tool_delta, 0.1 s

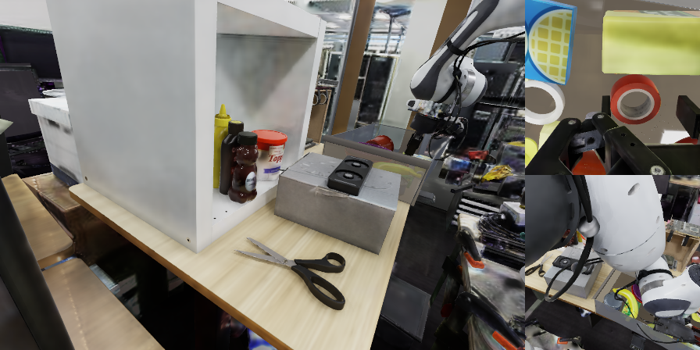R 543 271 860, -12 99 8, -54 0 -84, 64. Camera 313, 4 40 91, 100 -10 0

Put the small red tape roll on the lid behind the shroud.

R495494516499500500499
